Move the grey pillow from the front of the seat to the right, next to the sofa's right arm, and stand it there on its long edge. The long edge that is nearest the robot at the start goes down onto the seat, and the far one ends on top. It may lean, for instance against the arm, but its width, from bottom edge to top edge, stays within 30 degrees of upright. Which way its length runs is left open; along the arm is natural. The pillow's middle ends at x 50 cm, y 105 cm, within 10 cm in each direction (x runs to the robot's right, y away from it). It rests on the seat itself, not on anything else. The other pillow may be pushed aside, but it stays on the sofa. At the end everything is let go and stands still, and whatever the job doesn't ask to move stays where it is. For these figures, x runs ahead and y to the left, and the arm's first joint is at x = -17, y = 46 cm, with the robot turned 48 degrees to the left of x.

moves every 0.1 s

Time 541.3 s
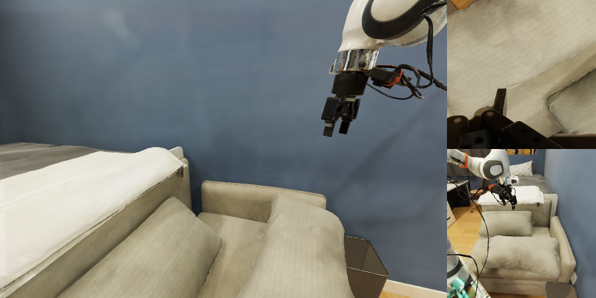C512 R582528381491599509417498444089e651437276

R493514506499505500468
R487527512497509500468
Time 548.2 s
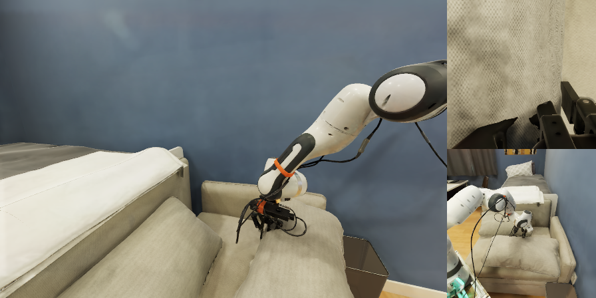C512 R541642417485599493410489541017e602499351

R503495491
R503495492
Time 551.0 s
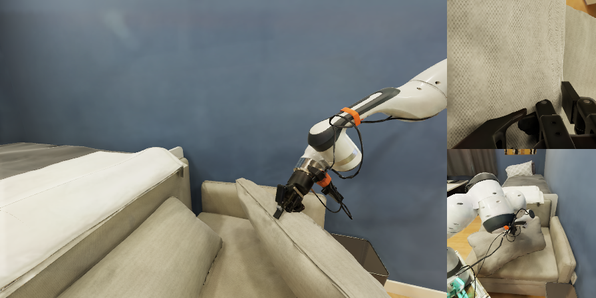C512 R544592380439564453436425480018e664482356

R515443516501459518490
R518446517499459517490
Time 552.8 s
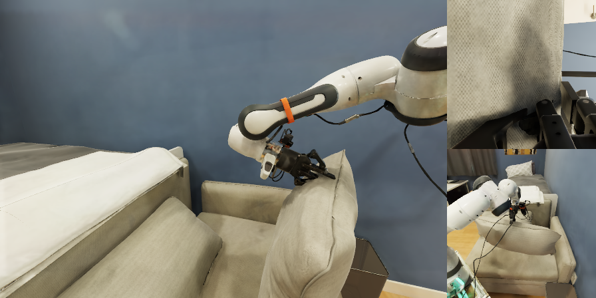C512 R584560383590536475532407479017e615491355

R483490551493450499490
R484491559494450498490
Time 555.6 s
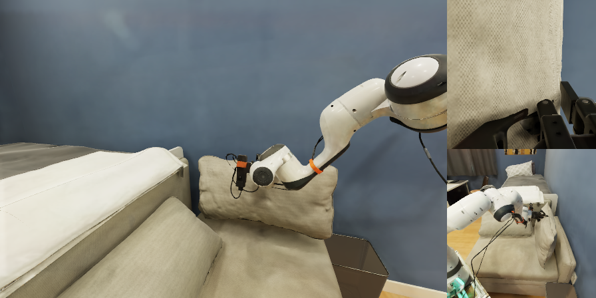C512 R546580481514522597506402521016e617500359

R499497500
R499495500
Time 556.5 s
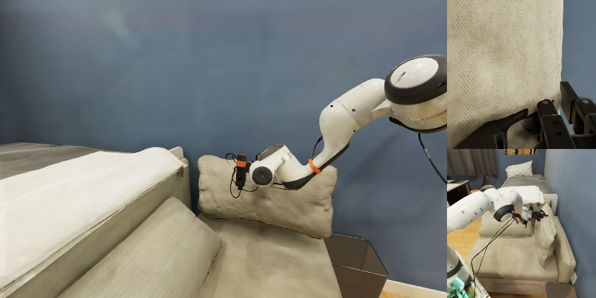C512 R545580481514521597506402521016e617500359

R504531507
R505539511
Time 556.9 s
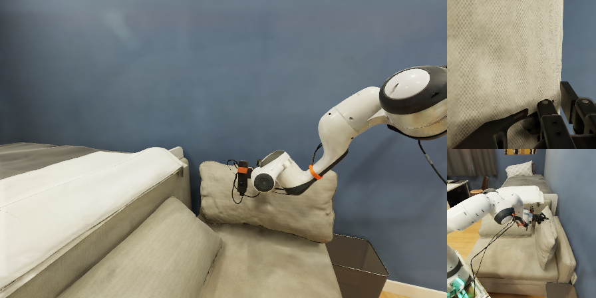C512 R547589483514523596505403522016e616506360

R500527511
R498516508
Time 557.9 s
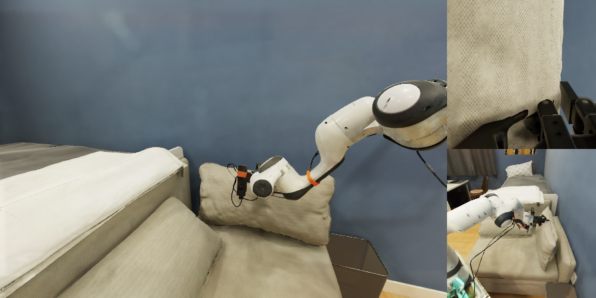C512 R547593485514521597506402521015e614512360

R501505499
R501505499
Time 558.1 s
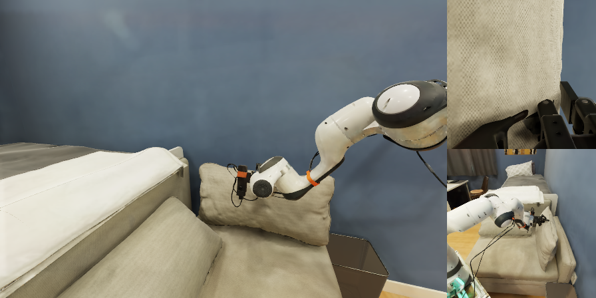C512 R547594485514521597506402521015e614512360

R501504499
R501503499496500501530
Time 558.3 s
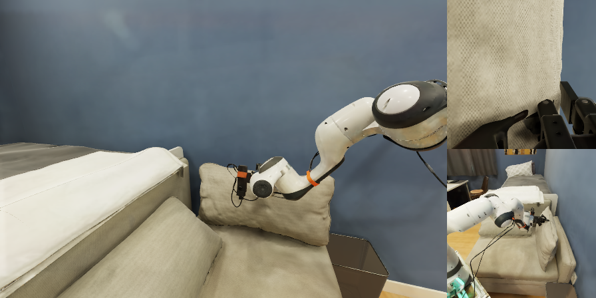C512 R547594485514521597506402520015e614513360

R501502499493500502530
R501502499490500503530
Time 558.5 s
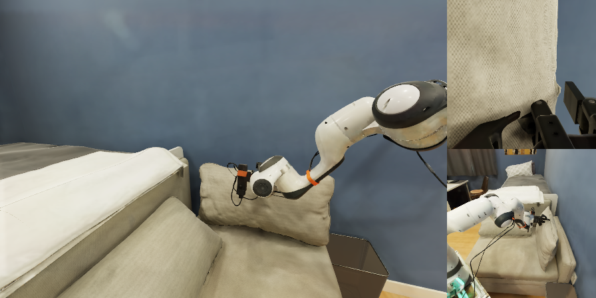C512 R547593486514521597506402520025e614513360

R500505495486500504520
R500509491486500503511
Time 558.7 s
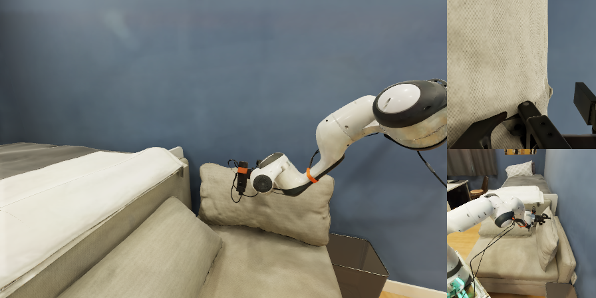C512 R547591488514523596510403522044e614512360

R499512488487499501500
R499513487489499499500
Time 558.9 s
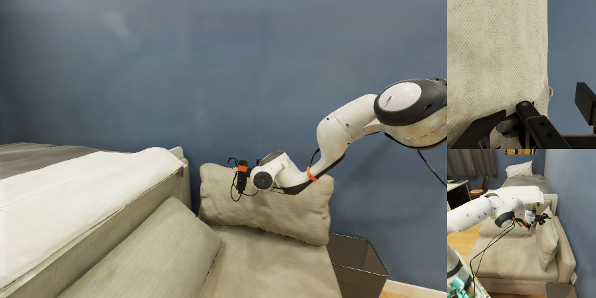C512 R547591488513525596511404524045e615512360

R500512487490499498500
R500512487491499498500
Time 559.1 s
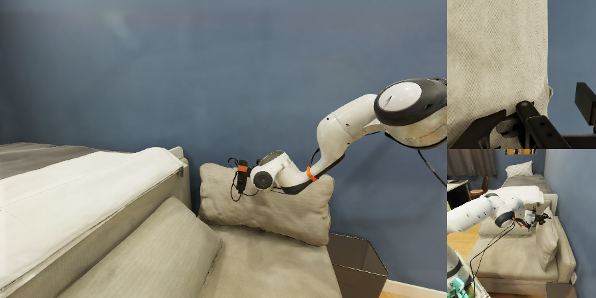C512 R547591488513526596511404525045e615511360

R500512487491499498500
R500512487492499499500
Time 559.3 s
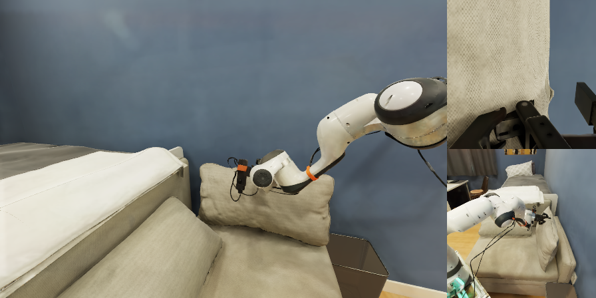C512 R546591488513528595511404527045e615511360

R502512488494500499500
R504512491495500499500
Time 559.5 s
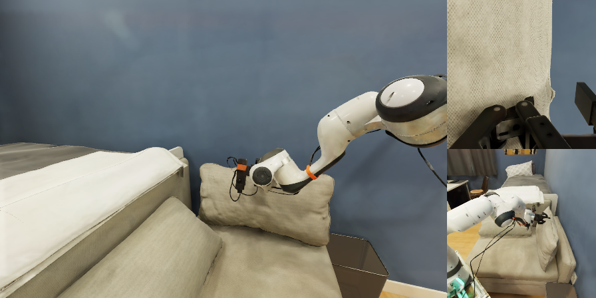C512 R545591486512531594510405530045e616510360

R506511494497500499500
R506509497
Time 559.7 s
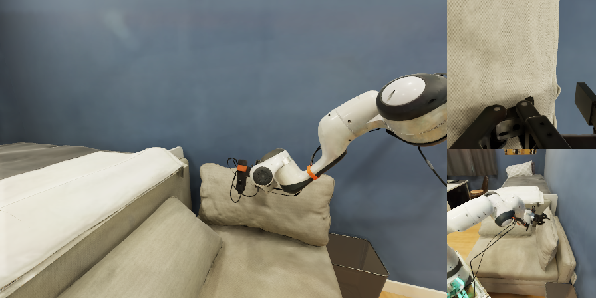C512 R546592485513533594510406532045e616509360

R504506499
R501502500
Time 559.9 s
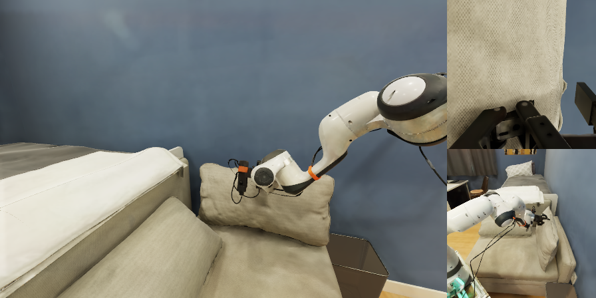C512 R547594485513534593509406533045e617509361

hold
hold
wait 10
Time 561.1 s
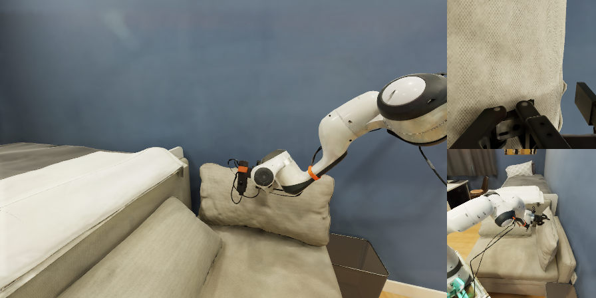C512 R547594484513534593509406533045e617509361

R500498494
R499497487
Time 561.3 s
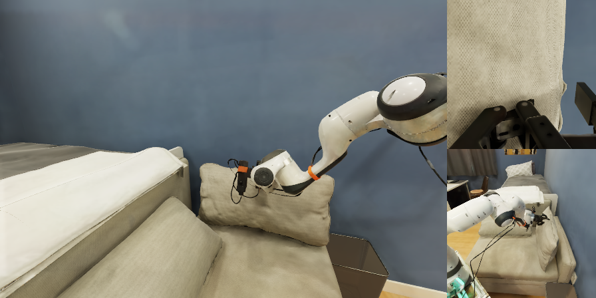C512 R546594484512534593510406533045e617509361

R497494473
R497491460
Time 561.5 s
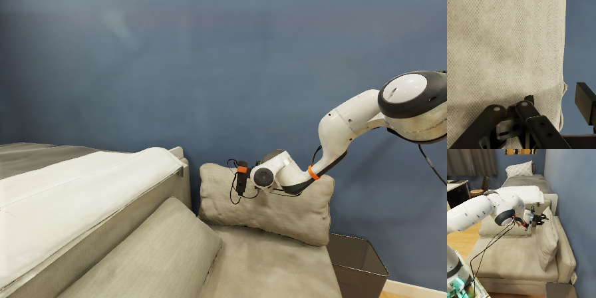C512 R545594481512534593510406533045e616507360

R497485446
R498480437
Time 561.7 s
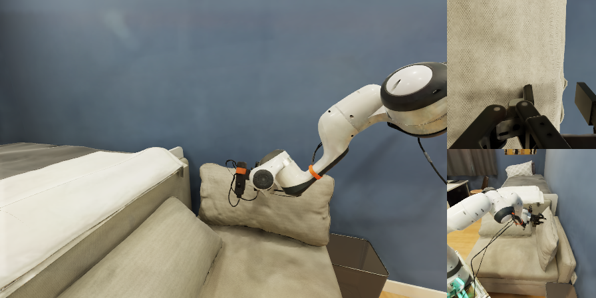C512 R543593474511534593511406533045e616502359

R499471429
R501464424
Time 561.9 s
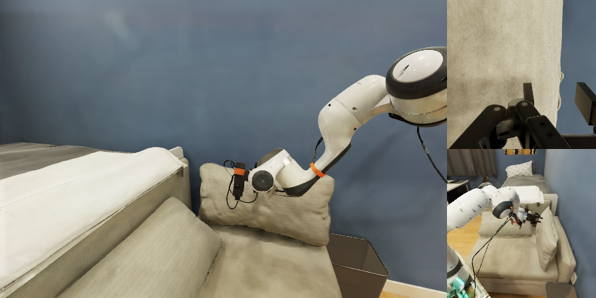C512 R540590465512534593511406533045e615495357

R505469443
R509477463
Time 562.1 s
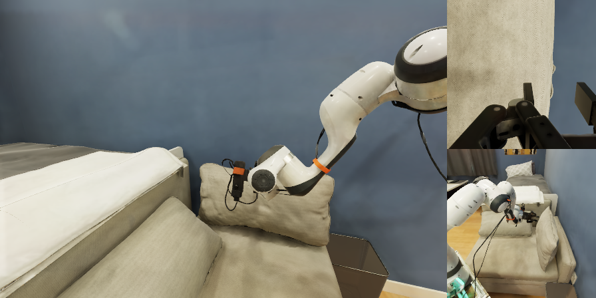C512 R539586457511534593511406533045e614488354

R512487482
R513495492
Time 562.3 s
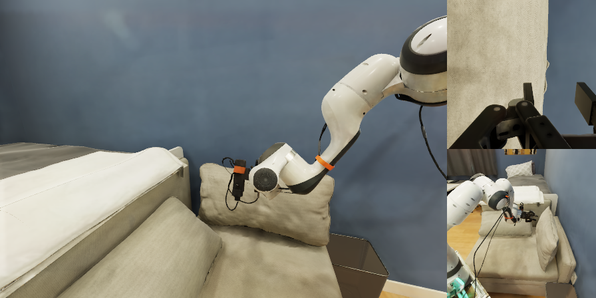C512 R540583454511533594510406532045e615485353

R511499496
R507499497
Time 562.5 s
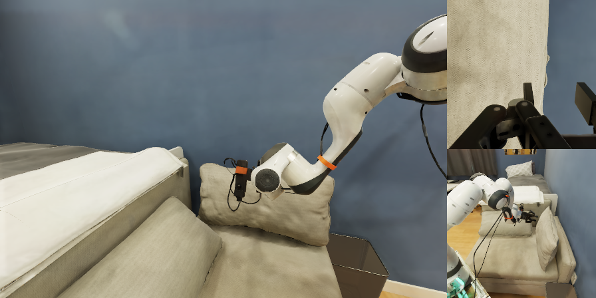C512 R542584454512533594510406532045e615484353

R502498498
R498497499
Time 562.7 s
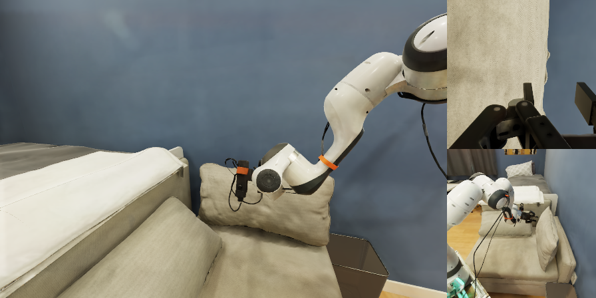C512 R543584454513533594509406532045e616484352

R497497499
R497498499
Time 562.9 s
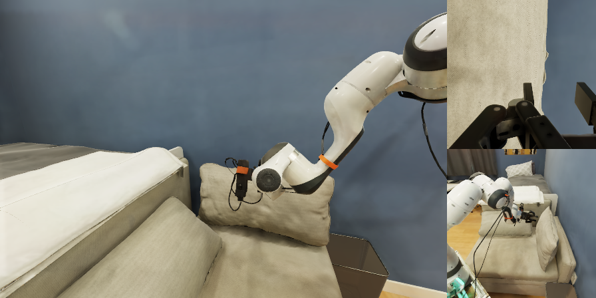C512 R543583454513533594510406532045e616483352

R497500499
R498501500
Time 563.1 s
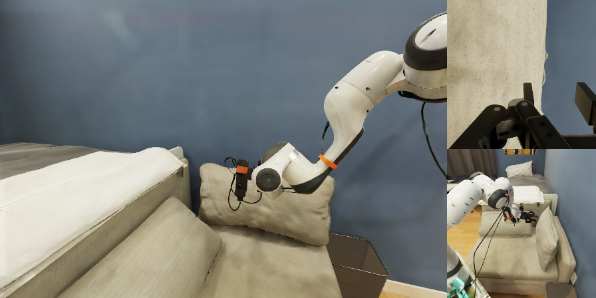C512 R543583453513533594510406532045e616483352

hold
hold
hold
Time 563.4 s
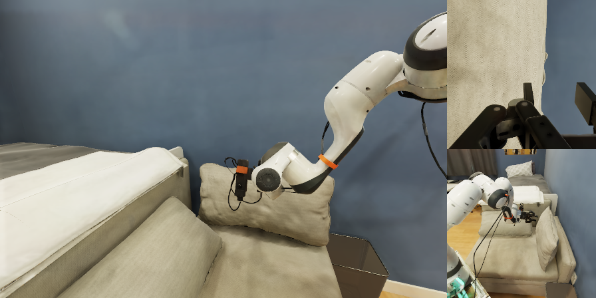C512 R542583453513533594510406532045e616483352

R499501501500500500540
R499501501500500500540
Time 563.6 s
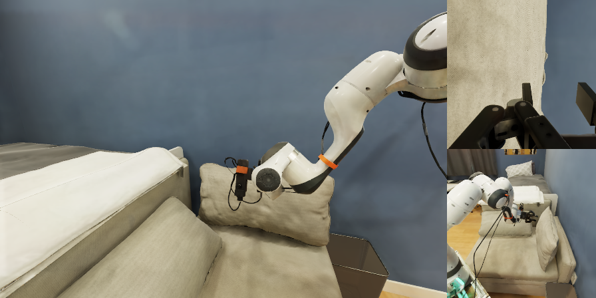C512 R542583453513533594510406532052e616483352

R499501501500500500540
R499501501500500500533
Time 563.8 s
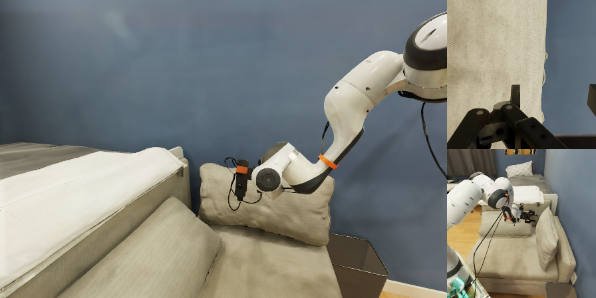C512 R542583453513533594510406532071e616483352

R499501501500500500524
R499501501500500500514
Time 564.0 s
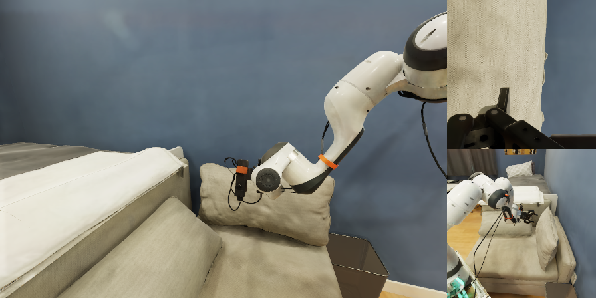C512 R542583453513533594510406532087e616483352

R499501501500500500505
hold
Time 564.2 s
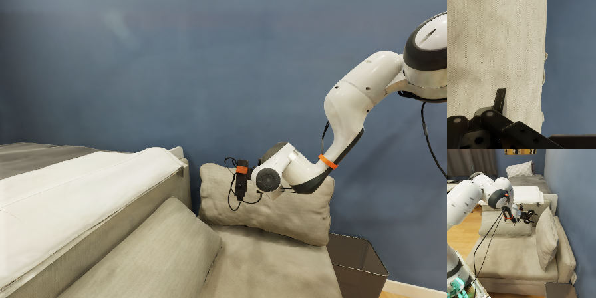C512 R542583453513533594510406532090e616483352

hold
hold
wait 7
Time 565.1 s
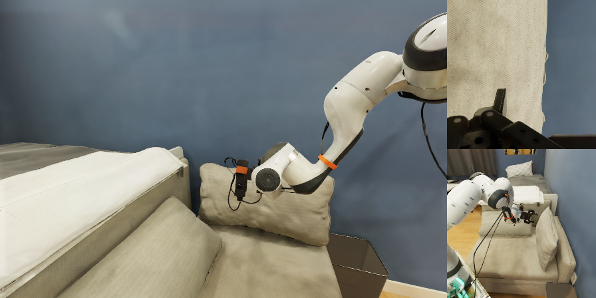C512 R542583453513533594510406532090e616483352

hold
hold
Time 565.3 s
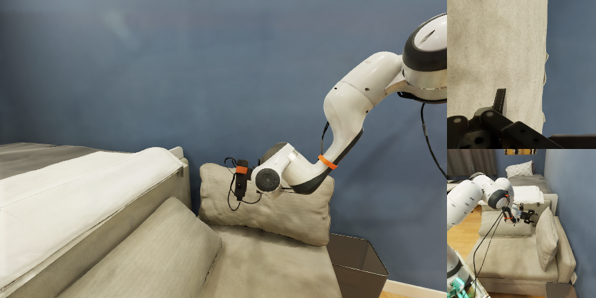C512 R542583454513533594510406532090e615484352

hold
hold
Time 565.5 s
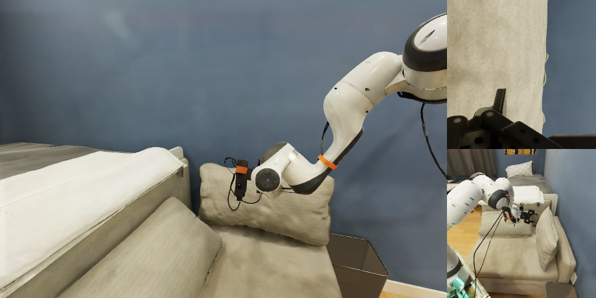C512 R542583454513533594510406532090e615484352

hold
hold
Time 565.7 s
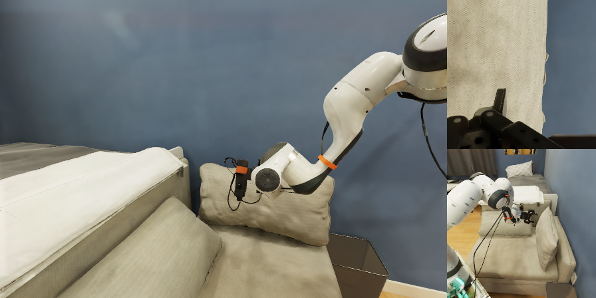C512 R542583454513533594510406532090e615484352

hold
hold
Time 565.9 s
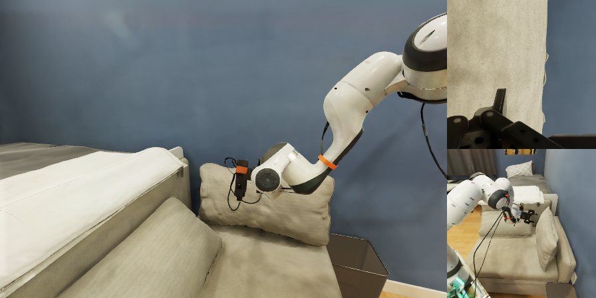C512 R542583454513533594510406532090e615484352

hold
hold
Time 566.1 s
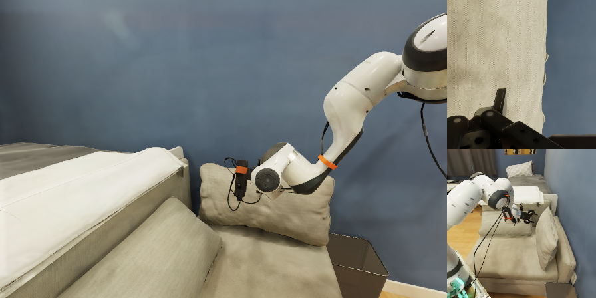C512 R542583454513533594510406532090e615484352

hold
hold
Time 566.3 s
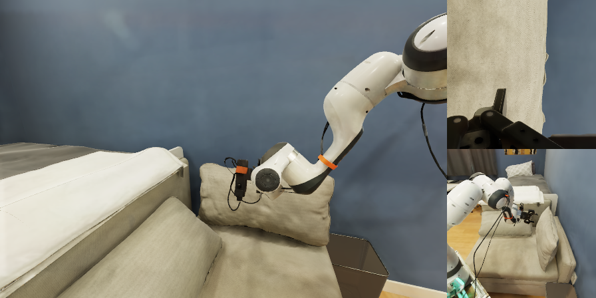C512 R542583454513533594510406532090e615484352

done
